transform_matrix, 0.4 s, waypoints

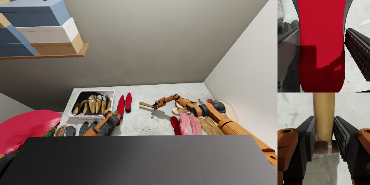R 567 -169 95, 16 47 -87, 95 -32 0, 21. L 398 195 181, 26 -2 -96, -11 -99 -1, 54. Base. Camera 56 2 1049, 60 -1 -80, -1 -100 0
right matrix: 0.279 0.947 0.161 0.567 0.824 -0.322 0.467 -0.169 0.494 0.002 -0.869 0.095; gripper: 0.021
left matrix: 0.958 -0.112 0.264 0.398 -0.110 -0.994 -0.023 0.195 0.265 -0.007 -0.964 0.181; gripper: 0.054
base: 0.000 0.000 0.000

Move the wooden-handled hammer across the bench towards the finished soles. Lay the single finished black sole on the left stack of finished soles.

right matrix: 0.302 0.937 0.176 0.567 0.816 -0.349 0.461 -0.169 0.494 0.005 -0.870 0.087; gripper: 0.000
left matrix: 0.958 -0.113 0.263 0.420 -0.111 -0.994 -0.024 0.198 0.264 -0.007 -0.964 0.175; gripper: 0.014
